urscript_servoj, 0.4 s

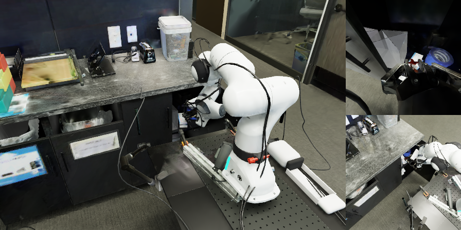R joints 2 81 -13 -76 143 135 27, 739 -33 126, 80 34 -50, 39 -92 0, 38. Camera -589 482 1097, 78 -25 -57, -30 -95 0
servoj([0.0415, 1.4215, -0.2234, -1.3336, 2.5042, 2.3494, 0.4639])
rq_move(146)

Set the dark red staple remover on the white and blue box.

servoj([0.0387, 1.4563, -0.2234, -1.3021, 2.5291, 2.3502, 0.4582])
rq_move(254)
